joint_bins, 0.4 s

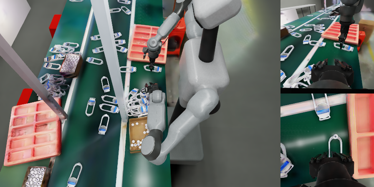R joints 17 1 -85 126 137 -30 56, 239 -341 18, 0 0 -100, -17 -99 0, 19. L joints -2 -51 78 -124 -61 22 -20, 269 -142 108, 21 -79 -58, -97 -26 0, 27. Camera 306 632 1272, 1 -51 -86, -100 -3 0

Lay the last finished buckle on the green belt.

128 129 128 128 128 128 128 0 128 128 128 128 128 128 128 79
